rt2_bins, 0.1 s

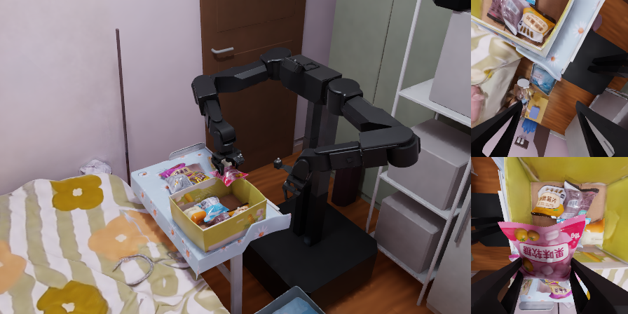R 439 48 190, 1 14 -99, 100 3 1, 63. L 313 297 197, 12 -23 -97, -88 -47 0, 86. Camera 1211 1250 1241, -46 -68 -56, -83 56 0

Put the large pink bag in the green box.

0 128 128 107 127 129 127 98 128 128 128 128 128 128 31
